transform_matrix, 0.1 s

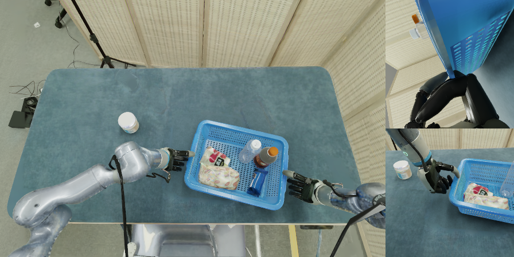R 377 -341 103, 83 52 -19, 4 -41 -91, 8, tips -27 104 104, -50 116 133, -44 86 82, -52 85 64, -65 83 51. L 430 -21 103, 52 -84 -16, 20 30 -93, 8, tips 19 96 108, 50 109 135, 48 82 96, 54 78 73, 64 80 57. Camera 238 -27 846, 37 2 -93, 3 -100 0
right matrix: 0.552 0.045 0.833 0.377 -0.750 -0.411 0.519 -0.341 0.365 -0.911 -0.193 0.103; gripper: 0.008; thumb: -0.027 0.104 0.104; index: -0.050 0.116 0.133; middle: -0.044 0.086 0.082; ring: -0.052 0.085 0.064; little: -0.065 0.083 0.051
left matrix: -0.830 0.198 0.522 0.430 -0.455 0.302 -0.838 -0.021 -0.324 -0.933 -0.160 0.103; gripper: 0.008; thumb: 0.019 0.096 0.108; index: 0.050 0.109 0.135; middle: 0.048 0.082 0.096; ring: 0.054 0.078 0.073; little: 0.064 0.080 0.057

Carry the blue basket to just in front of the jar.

right matrix: 0.552 0.048 0.832 0.377 -0.749 -0.410 0.520 -0.340 0.366 -0.911 -0.191 0.117; gripper: 0.000; thumb: -0.027 0.103 0.105
left matrix: -0.831 0.202 0.518 0.430 -0.452 0.298 -0.841 -0.022 -0.325 -0.933 -0.156 0.118; gripper: 0.000
